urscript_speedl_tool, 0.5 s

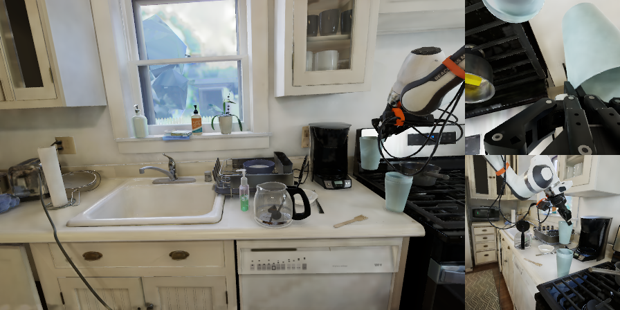R 594 167 889, 9 83 54, -95 -10 31, 4. Camera 453, -1 23 97, 100 4 0

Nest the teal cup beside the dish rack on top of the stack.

speedl(in_tool([0.029, -0.099, -0.032, -0.04, 0.01, -0.07]), a=5)
rq_move(255)
